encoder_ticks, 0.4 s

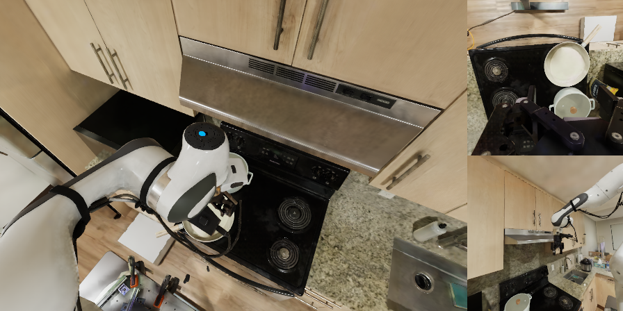R joints -2 -30 -6 -143 1 114 -4, 388 -44 640, 0 7 -100, 4 100 7, 83. Camera 189 -227 1279, 50 27 -82, 47 -88 0
2027,1704,1974,422,2062,3340,1997,83

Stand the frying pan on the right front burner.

2051,1731,2014,349,2057,3458,2022,77
